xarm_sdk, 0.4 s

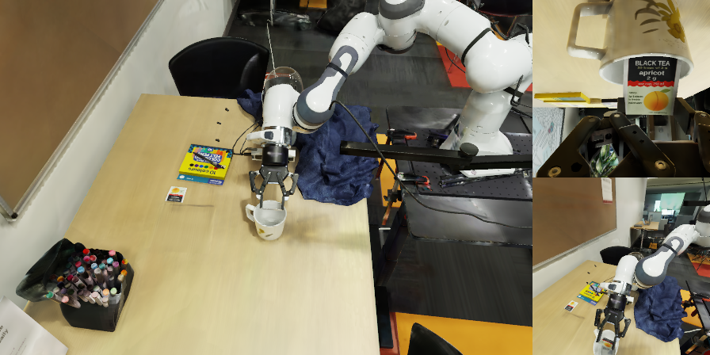R 588 263 125, 1 82 -57, -100 1 0, 55. Camera 552 933 975, 5 -67 -74, -100 -8 0
arm.set_servo_cartesian([588.1, 262.8, 124.9, 179.6, 55.4, -90.8])
arm.set_gripper_position(535)

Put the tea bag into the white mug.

arm.set_servo_cartesian([594.2, 268.0, 104.0, 179.7, 55.4, -90.8])
arm.set_gripper_position(142)
